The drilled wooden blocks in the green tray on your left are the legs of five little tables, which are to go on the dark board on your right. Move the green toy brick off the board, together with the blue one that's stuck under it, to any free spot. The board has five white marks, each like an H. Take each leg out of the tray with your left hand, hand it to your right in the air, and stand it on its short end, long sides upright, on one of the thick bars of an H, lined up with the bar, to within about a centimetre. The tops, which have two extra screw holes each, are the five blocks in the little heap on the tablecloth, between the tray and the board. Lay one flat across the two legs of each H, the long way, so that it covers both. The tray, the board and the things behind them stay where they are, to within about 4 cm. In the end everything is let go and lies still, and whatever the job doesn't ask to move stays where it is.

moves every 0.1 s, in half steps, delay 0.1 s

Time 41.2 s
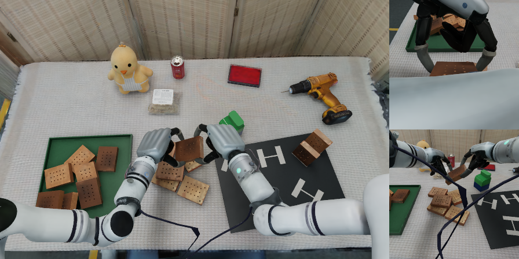C566 R491686313416554497496500600065e565604259 L480690313570571502497501600064e411609256

hold
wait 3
R500500500 L500500498500500502540
L500498500500500502540
R504500502 L492484500500500500533
R506500502500500498490 L478470503500498500510
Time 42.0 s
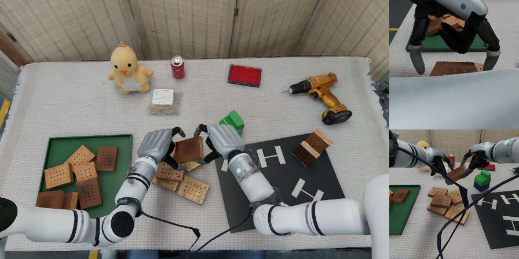C566 R491686313416554497496500600065e565604259 L480690312570571501498501600092e411608256

R524504503501498490490 L464468500502498502505
R540508504501498484490 L454474496502500504500
R554512505501498478490 L440496489503500510500
R558512505503496476490 L435512485505500514500
R560512507503496476490 L433524479507500514500
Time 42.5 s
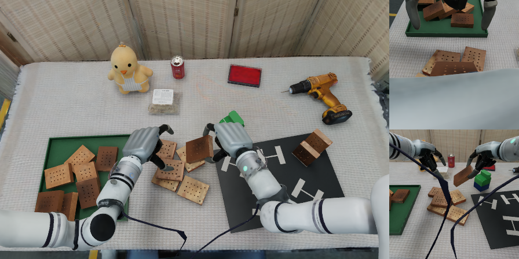C566 R499688314423564496495499600065e566600258 L470685310567574502498499600096e404603254

R562514507501496476490 L433524481509498514500
R560512507501496476490 L431526478507498516500
R562512507501496476490 L435526477507498514500
R562512509503498476490 L435524479507496514500
R564512509503498476490 L433526479507494514500
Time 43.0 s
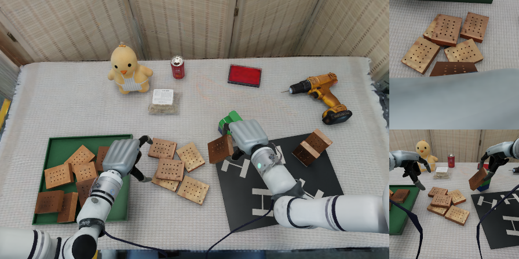C566 R514691316439579495490499600065e567595257 L454691305557582507499492600096e397607250

R562512509501498476490 L435526477507494514500
R564512509501496476490 L433526477507494514500
R562512507503496476490 L437526477509494514500
R564512507503496476490 L435526477509492514500
R562512507503498476490 L435526477507490514500
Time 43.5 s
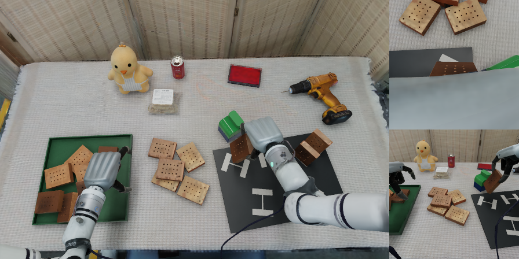C566 R530694318457590495487499599065e567592256 L438697299546588516496484599096e392614245

R562510509503498476490 L433524479507490514500
R562512509501498476490 L435524479509488514500
R562514507501496476490 L435526477509488516500
R560514507501496476490 L437526477507486514500
R560516505501496476490 L435524477507486514500
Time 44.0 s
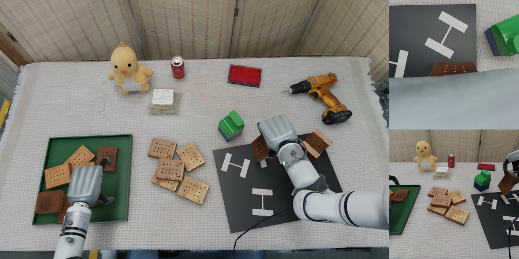C566 R545697320477597497484500599065e567591257 L423703293532591526490476597096e389623240

R560514505501498478490 L435524477507486514500
R554512505503498480490 L441522479507486514500
R538510504503498486490 L459514486505490510500
R528512501501498490490 L469512488504490506500
R524514501501498490490 L470510490504490506500
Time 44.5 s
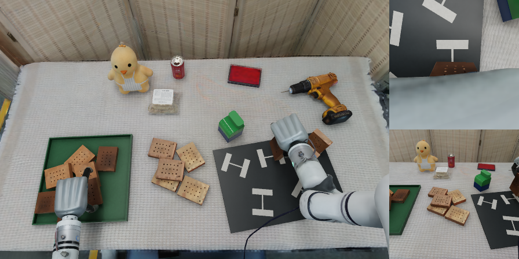C566 R557699322493600498482500598065e566593257 L410708289520592533483470594097e388632234

R522514499501500490490 L470510490504492506500
R518512499498500494490 L474508493504494506500
R514510501500500496490 L478508493502494506500
R510506501 L488504495
R506510496 L488502495502496502500
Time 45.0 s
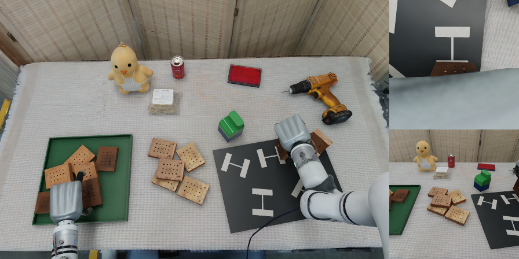C566 R561702323499600499481501598065e566596258 L404711287514592536480467592097e388635231

R506510498498498498490 L484504495502496502500
R506512498 L484504495502496504500
R506512498500500498490 L486504495502496504500
R504512496 L488504495
R504508496 L492502498
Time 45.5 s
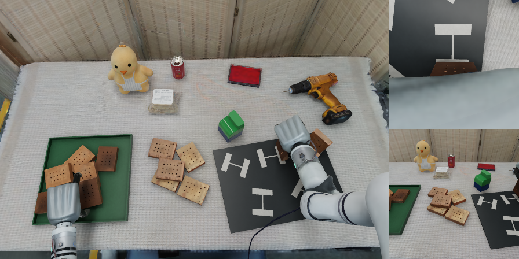C566 R562704323500600499481501598065e566597258 L402712286511592537478466591097e388637230

R504502498 L496500500
hold
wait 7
R500506500 L498508502
R500510498 L498516504
R500514498 L500524504498498500500
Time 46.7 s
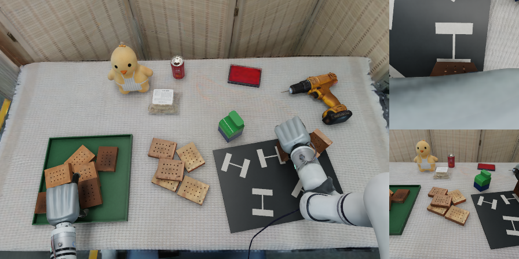C566 R562705322500600499481501598065e566599258 L401713286510592538478465591097e388638229

R498514500 L500526504
R498512500 L500522504
R498510500 L498518502
R498508502500498500490 L500514502
R498506502 L500514502
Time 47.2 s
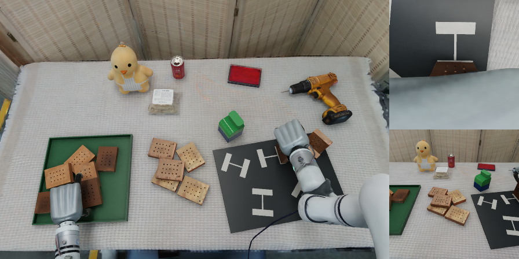C566 R562708322501600499481501598065e566601258 L400718287510592538477465591097e390641228

R498508500 L500514502
R498508500 L498514502
R498506500 L498510502
L500506500
hold
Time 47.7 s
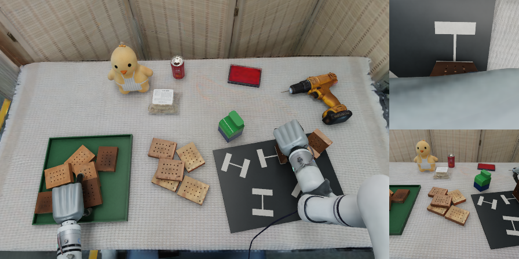C566 R562709322501600499480502598065e566603258 L400720288510592538477465591097e391642228

hold
hold
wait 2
R500500500500500500536 L500500500500500500460
R500500500500500500536 L500500500500500500460
R500500500500500500528 L500500500500500500460
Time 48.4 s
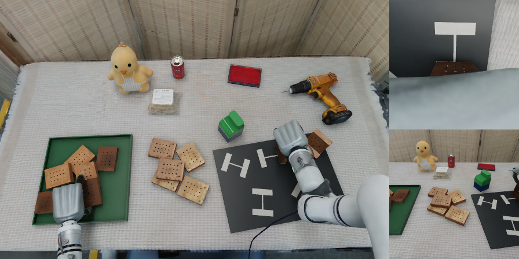C566 R562709322501600499480501598077e566603258 L400721288510592537477466591085e391643228

R500500500500500500506 L498498500500500500460
L498498500500500500460
hold
hold
R500488500 L500488498
R500476500 L500478496
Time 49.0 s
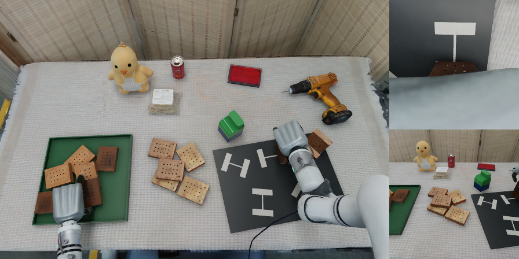C566 R562709322500600499480501598091e566602258 L400720287510592537477466591085e391642228

R494460500500500504500 L508460494500504500490
R490450495500500506500 L516448495500508500490
R472456491501498518500 L536454498498518498490
R457468484503498528500 L550466501496526496490
R455482476500498534500 L562476503496532496490
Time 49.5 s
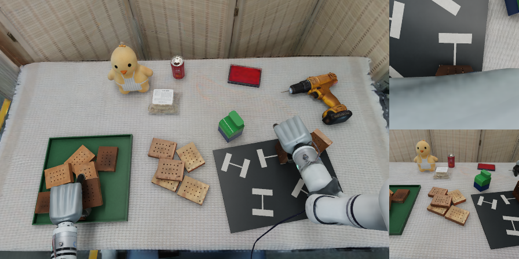C566 R558700320491600499480499598091e569594256 L405711286514593535484468593085e388635231

R451484475498498536500 L566480505496534496490
R451482477498496534500 L568480503496536494490
R449484475498496536500 L568480503496536494490
R451484475496496536500 L566480503496536496490
R451486475494494534500 L568480505498536494490
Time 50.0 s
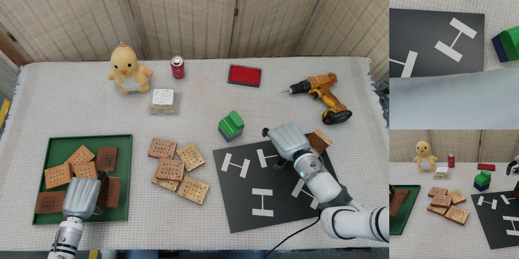C566 R546696314459591497479494598091e580594250 L422706287528593525511471595085e387626237

R449484477496494534500 L566480505500534494490
R451486477494494534500 L564482503500534494490
R453486476494496534500 L566480503500536494490
R451486475492494532500 L564480505502536494490
R449488475492494534500 L566480505504536494490
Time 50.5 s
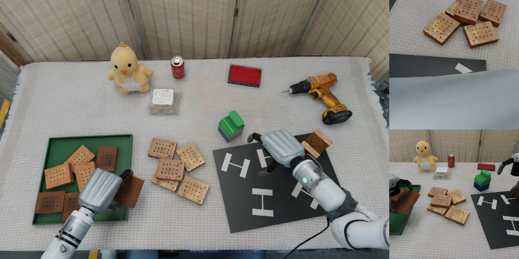C566 R533693308433573490478493597091e587598245 L439701287540590514537470588085e390619242

R451486477492494532500 L564482503504534494490
R451488475490494532500 L566482503504534494490
R451486477490494534500 L566482503506536494490
R451488477490494534500 L566482503508536494490
R451490477488496531500 L568484501508536494490
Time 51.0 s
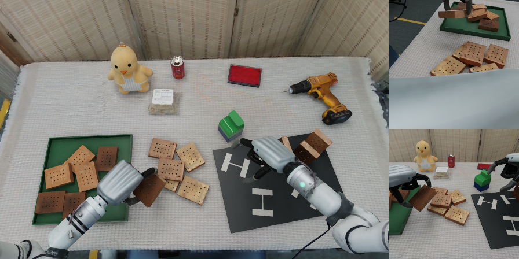C566 R520689302414547481476496597091e589605243 L455696289549587504559463572085e395615247

R451488477488496531500 L568482501508536494490
R451486477486496533500 L568482501508536496490
R451488477486496531500 L568482503510536497490
R451490477486496531500 L570482504512536495490
R451492477487498527500 L568482503512534495490
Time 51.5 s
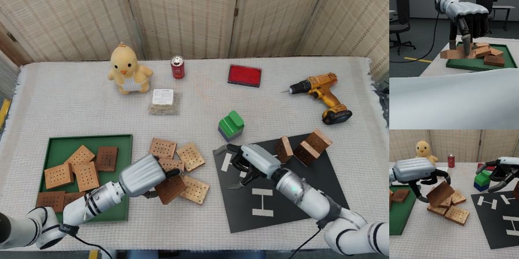C566 R508686296405517474474501597091e588613244 L471692289553585495576456548085e403616252

R457496480489498521500 L560482501512530497490
R469494486491500516500 L542488500508520498490
R472500491498500508500 L526492499504512498490
R470502492 L518496499502510498490
R470502492498500504500 L516494499504508498490
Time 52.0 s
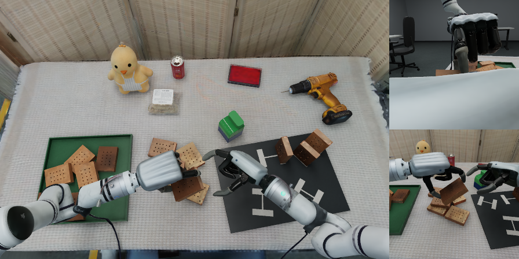C566 R499686292404502473473504596091e585619244 L481689290553584490582452530085e410619254

R476502495 L514496499504506498490
R480502495 L512496499
R486500497 L508498498
R488498497 L506498498
R486500497 L504498498
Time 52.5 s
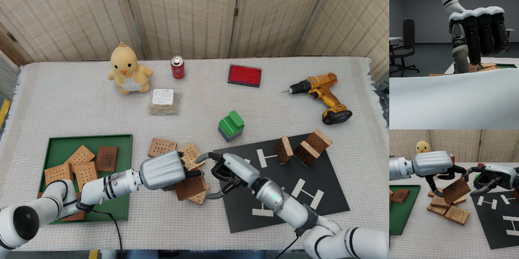C566 R495686291404501473473505596091e584622244 L483688290554584490583450527085e412620254

R484500497 L504498498
R484502497
R488500497
R492498498
R496498502
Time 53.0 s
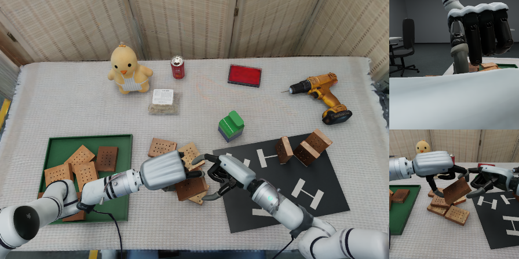C566 R492687290404501473473505596091e583623245 L484688290554584490583450526085e412620254

hold
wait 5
R500500500500500502460
R500500500500500502460
R500500498500500500460
R500500500500500500460
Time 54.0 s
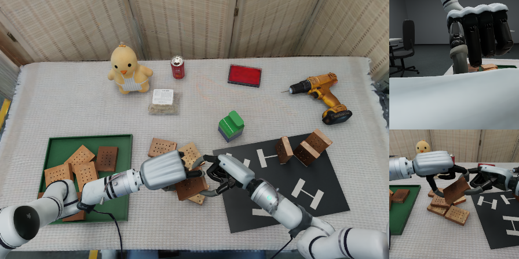C566 R492687290404500473473505596065e583624245 L484688290554584490583450527085e412620255

R500500500500500500460
R500500500500500500460
hold
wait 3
R500500500 L500500500500502500522
R500498500 L500498500500502500522
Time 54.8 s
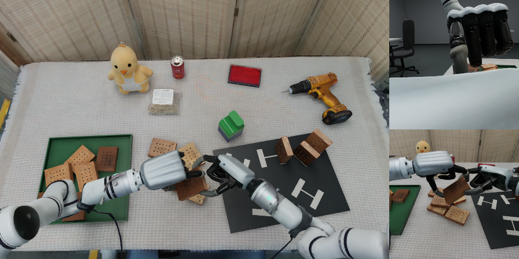C566 R492687290404500473473505596065e583624245 L484688290554584490583450527085e412619255

R504500500 L492484498500502500518
R506500502 L482474499500500502505
R518504509502500492490 L466470502500494502500
R529508516505500484490 L456474502500488502500
R539508522505502480490 L442496507498476502500
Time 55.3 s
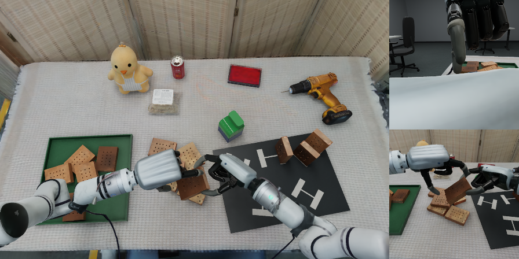C566 R494688291404504473473504596065e584622245 L480683289554584490582450527096e409615255

R541510522505502478490 L435514511496468504500
R543510522505502478490 L433526511492466504500
R543510522507502478490 L433524511494466502500
R543510524507502478490 L431526511494464504500
R543510524505502478490 L433528511494464504500
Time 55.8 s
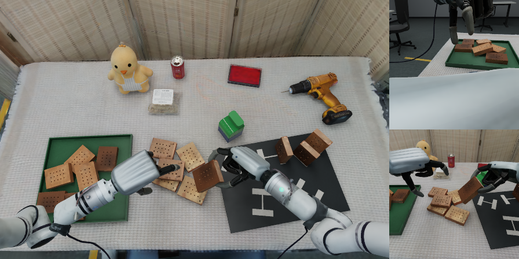C566 R504690297406524475475504597065e586614245 L465686291553585502573453549096e399613250

R543510524505502476490 L433526513494466502500
R543510522505502476490 L433528511494466502500
R543510522505502478490 L433526511496464504500
R545510522505502478490 L433526509494464502500
R545510522505502478490 L433526509494466502500
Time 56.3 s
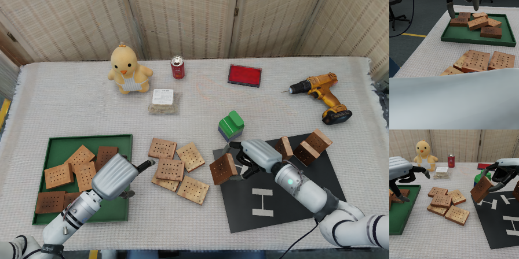C566 R515693302413544478477503597065e586607246 L449692293548586514556457571096e392616245

R543510524505502478490 L433526509494466504500
R543510522505502478490 L435526509494466502500
R543510524505502478490 L435526509496464502500
R545510524505502478490 L436528507496464502500
R543510524505502478490 L438528507494466500500
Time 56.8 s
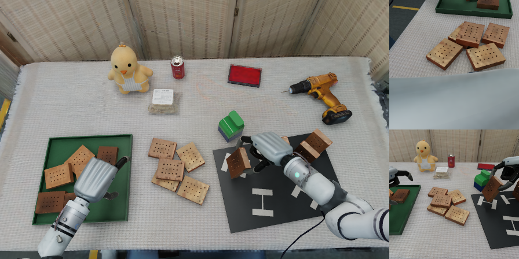C566 R526696308423561481478503598065e585602247 L433698296540588525533461586096e387620239

R545510524507502478490 L435526509494466502500
R545510524507502478490 L435526509496466502500
R545510524505504478490 L436526507496466502500
R545508526505504478490 L434528507494464502500
R543508524505502478490 L435526509496464502500
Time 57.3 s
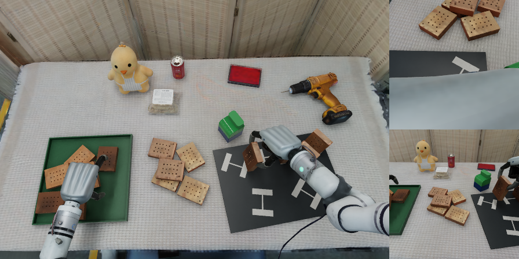C566 R536699314437576486480501598065e583599248 L417705298530590531507465593096e385625235

R539508522505502480490 L444524505496470502500
R527506515505502488490 L460518504496480502500
R519508511502502492490 L468514504498482502500
R516512509502500492490 L470514502498484500500
R514510509502502492490 L470514502498484500500
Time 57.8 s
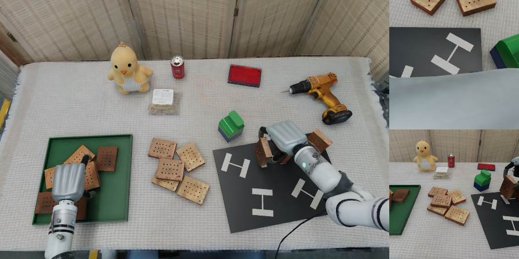C566 R544701318447584490481500598065e581599250 L406709299521591535488467594096e386629233

R512508507502502494490 L474512503498488500500
R508506504 L482510501498490500500
R506506502500500498490 L486508499498494500500
R504508502 L488506499500494500500
R504512500 L486506501500492500500
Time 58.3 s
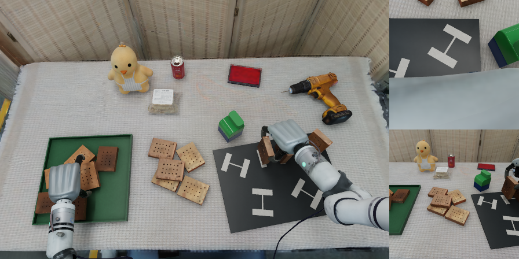C566 R546703319450586491482500598065e580600251 L402711300518592535480468593096e386630233

R504512500500500498490 L484508501498492502500
R504512500 L484508501498492502500
R502508500 L488506501
R502504500 L496504502
hold
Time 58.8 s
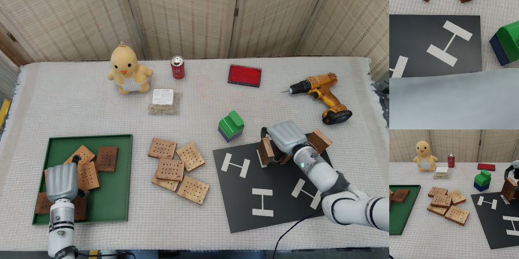C566 R546705319451587491481500598065e580602251 L399712300516592535475469592097e387631233

hold
hold
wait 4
R502506500 L498508500
R500510498 L498516502
R500514498 L500524504
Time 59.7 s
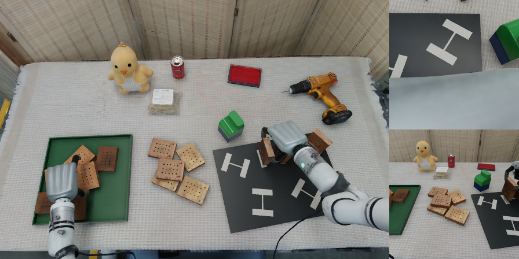C566 R547706320451587491482500598065e580602251 L399713301516592536475469592097e387632233

R498514498 L500526502
R500512500 L500522502
R498510500 L498518502
R500508500 L498516502
R498506498 L500516500
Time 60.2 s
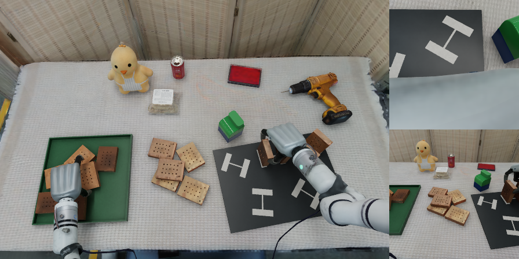C566 R547709319451587491482500598065e580605251 L398718302516592536475469592097e389636232

R498506500 L500514500
R500506500 L500514500
R500504500 L498510500
L498506498
hold
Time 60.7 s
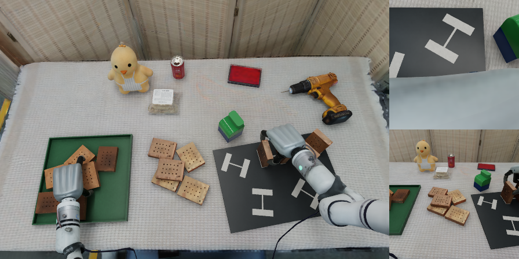C566 R547710319451587491482500598065e580606251 L399721302516592536475469592097e391638232

hold
hold
R498500500500500500536 L500500498498500500460
R498500500500500500536 L500500498498500500460
R498500500500500500528 L498500500500500500460
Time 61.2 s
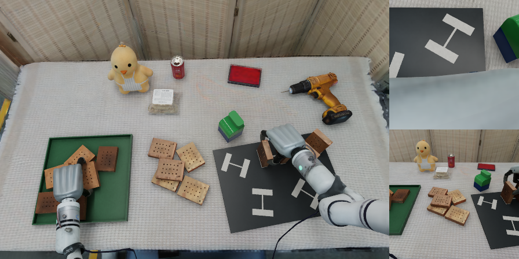C566 R547710319451587491482500598076e580606251 L399721302516592535475470592085e391638232

R498500500500500500506 L498498502500500500460
R500502498 L500498500500500500460
R500502498
hold
R500488498 L500488498
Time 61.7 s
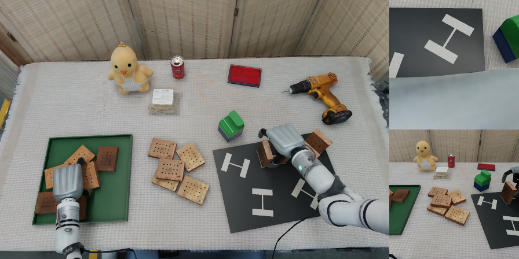C566 R547710319451587491482500598091e580606251 L398721302516592535475470592085e390637232

R500478500 L500476496
R500458504498500502500 L506460494502502498490
R496448502498500504500 L512448495502504498490
R484452501495500512500 L532452496502514496490
R474462497491500520500 L548460500502522494490
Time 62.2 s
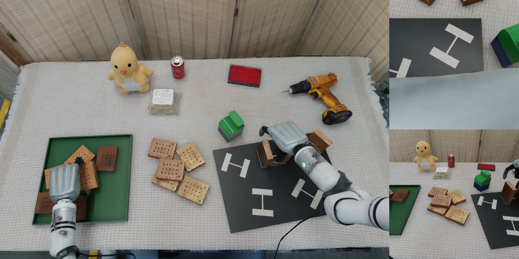C566 R545702319448585489482501598091e581600250 L401713300518592534477470593085e387632232

R472472493489498521500 L558468499502528494490
R472476495489498521500 L560472501502530494490
R472478495489498519500 L562474499502530494490
R472478495491498520500 L562474499502528494490
R472478497491498522500 L564472501502528492490
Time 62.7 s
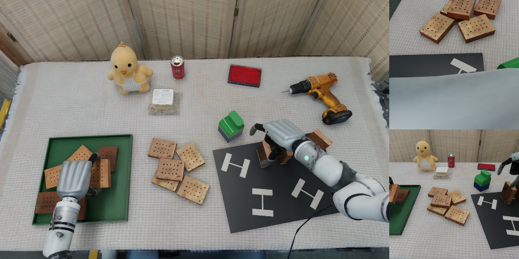C566 R536696316431570481481508598091e584597247 L415705300531590531498468595085e385625235

R472480495489498521500 L564472501502530492490
R472482495491498520500 L562474501502530494490
R468482492491496520500 L562474499502530494490
R468482492489496521500 L562474499502530494490
R468482492491496522500 L560474501504530494490
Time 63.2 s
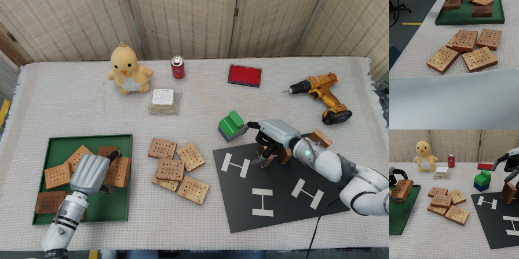C566 R528690315417550474479515597091e584598248 L431698300544587523519466592085e385619238

R468482490491498522500 L560474501504530494490
R466482490489498521500 L562474499502528496490
R466482492489498521500 L562474499502528496490
R466482492489498521500 L562472501502530494490
R466482490489498523500 L560474501504530494490
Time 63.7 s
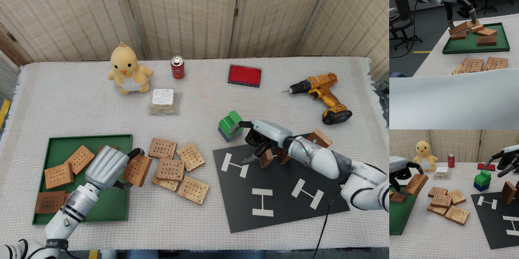C566 R519684313409529470475520595091e581600250 L447692300554583512540462584085e388614242

R466482490491498524500 L560474501504530494490
R464482490489498523500 L562476499502530494490
R464482490489498523500 L564476499504530496490
R466482490489498521500 L564476499504528494490
R464482490489498523500 L564476499502528494490
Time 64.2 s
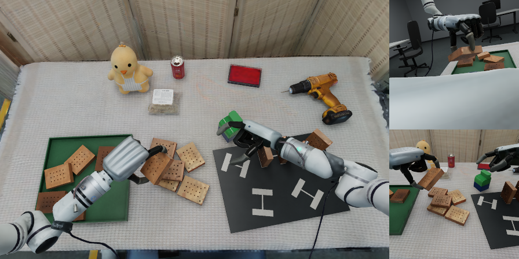C566 R510679310406505468469524592091e579605252 L463685300560580500557457570085e394611247

R466482490489498523500 L564474501502530494490
R465482488489498523500 L564474501504530494490
R465484488491500522500 L562476499506528494490
R466488490491500518500 L556480497504526494490
R476490495493500512500 L538486498502518496490
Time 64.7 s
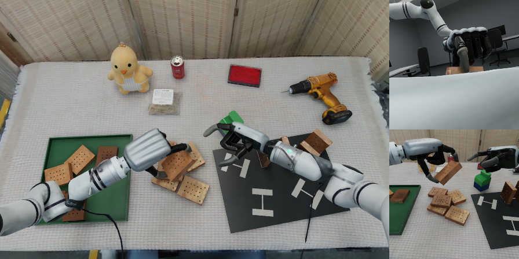C566 R501675308407483467464526589091e576611253 L478678301563576486570452553085e402612252

R476496493498500506500 L524492499502510498490
R472498491 L516494499500508498490
R473500489 L514494499500506498490
R478500493 L512496499502504500490
R482498495500500502500 L510498499500504500490
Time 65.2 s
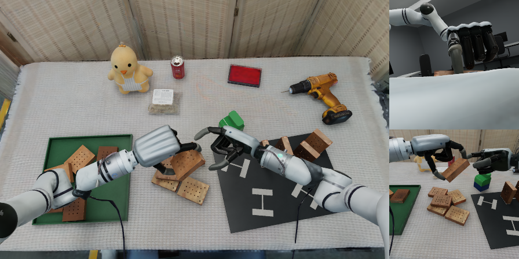C566 R495675305408478468462527589091e575612253 L483676301563575481573450547085e407613254

R490498497 L506498498
R492500498
R490500497
R486500495
R486500495
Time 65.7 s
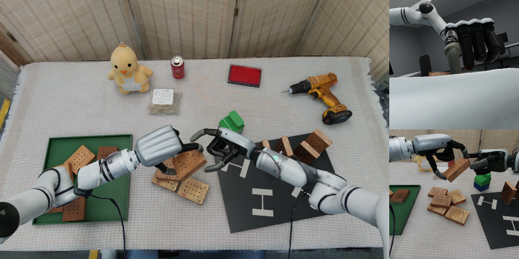C566 R493675304408478467462526589091e575613253 L484676301563575481573450546085e407613254

R490500497
R494500500
hold
hold
hold
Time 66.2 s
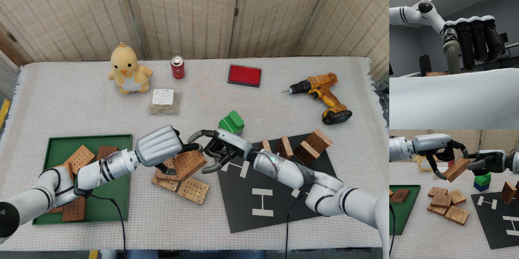C566 R491675303408478468462526589091e575613253 L484676300563575480574450546085e407613254

hold
R500498502500500502460
R500500500500500500460
R500500500500500500460
R502500500500500500460
R502500500500500500460
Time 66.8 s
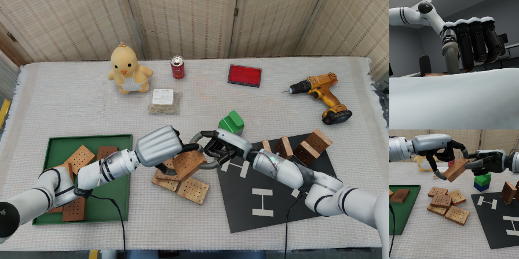C566 R491675303408477468462526589065e575613253 L484676300563575480574450546085e407613254

R502500500500500500460
hold
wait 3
L500500500500500500522
L498498500500500500522
R504500500 L490486501500500500518
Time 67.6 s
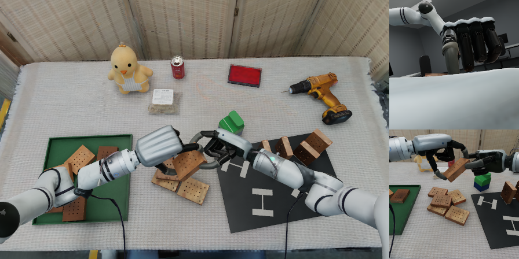C566 R491675303408477467462526589065e575613253 L484676300563575480574450546090e407613254

R506500500500502498490 L480474501500500500505
R524506495500506492490 L468472504500496502500
R540510492501510488490 L462478504498494504500
R556512493501514484490 L456500508496488508500
R562512493501516482490 L451522512494482510500
